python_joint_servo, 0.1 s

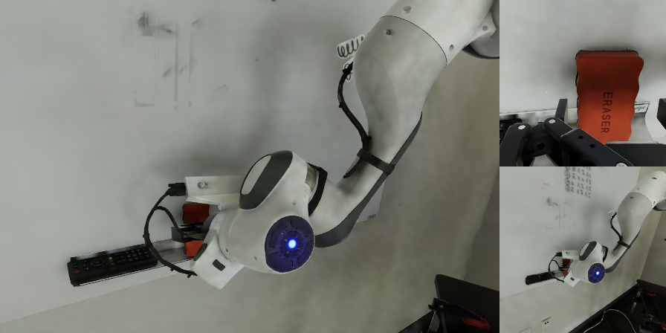R joints 5 38 13 -110 -111 123 -37, 720 52 262, 72 -57 -39, -63 -78 -2, 87. Camera 401 586 590, 36 -89 -28, -91 -40 9
arm.servo_j([0.087, 0.664, 0.219, -1.916, -1.931, 2.144, -0.644])
arm.gripper.move(0.087)

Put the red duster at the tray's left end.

arm.servo_j([0.090, 0.684, 0.219, -1.898, -1.931, 2.140, -0.644])
